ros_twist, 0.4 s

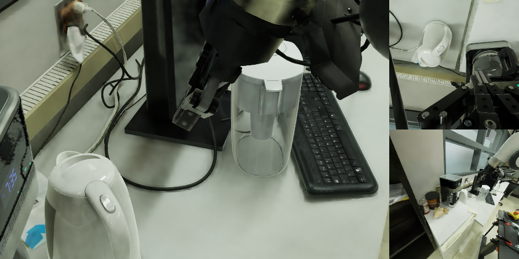R 538 -45 357, 42 -9 -90, 3 100 -8, 0. Camera 441 442 711, 14 -79 -60, -98 -18 0

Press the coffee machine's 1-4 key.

twist: {linear: {x: 0.150, y: 0.049, z: -0.037}, angular: {x: 0.09, y: -0.21, z: -0.06}}
gripper: {position: 0.000}
